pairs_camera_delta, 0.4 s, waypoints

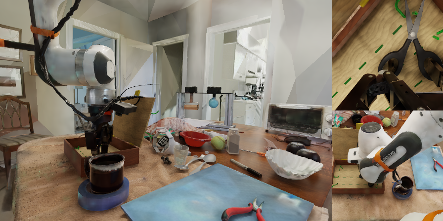R -215 149 563, -2 100 6, -12 5 -99, 50. Camera 233, 3 -100 -9

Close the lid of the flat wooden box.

position x=+0 y=-4 z=+1 rotation rx=+0.5 ry=+0.0 rz=+0.5 grip=+10
